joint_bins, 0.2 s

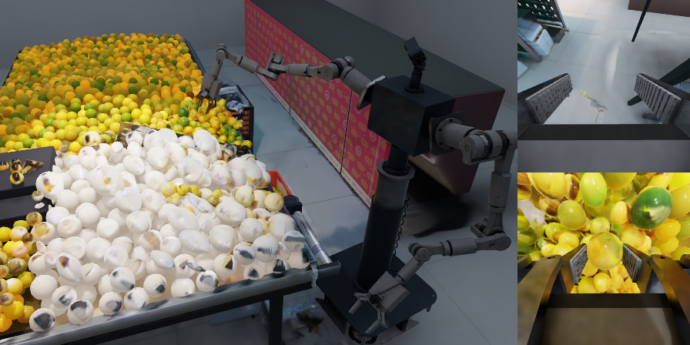R joints -87 31 131 -65 51 99 -56, 564 -853 181, 25 -25 -93, 45 -83 34, 47. L joints 88 95 -78 -89 16 41 -40, 537 437 -95, 76 0 -65, 1 -100 2, 81. Torso joints 152. Base. Head -37 34. Camera 1271 1061 1150, -39 -73 -56, -88 48 0

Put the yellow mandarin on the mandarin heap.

129 137 120 133 126 115 125 141 128 128 128 128 128 128 128 255 128 128 128 128 128 128
